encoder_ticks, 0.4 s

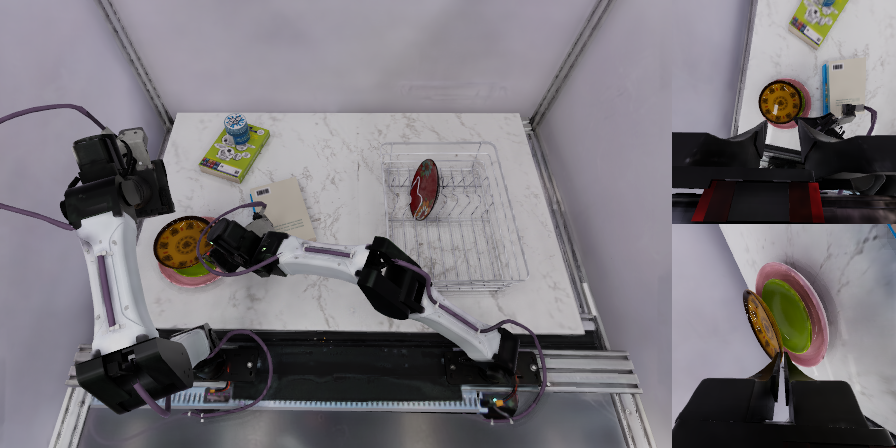R joints 70 148 126 -19 15 101, 241 336 76, 48 61 -63, -39 -50 -78, 3. L joints 21 65 75 -59 6 7, 261 393 261, 64 14 -75, 21 -98 0, 49. Camera -172 16 928, 51 2 -86, 1 -100 -2
2841,3733,3477,1836,2219,3192,3,2293,2787,2904,1376,2117,2127,49

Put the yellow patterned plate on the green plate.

2842,3713,3408,1842,2229,3183,0,2293,2787,2904,1376,2117,2127,49
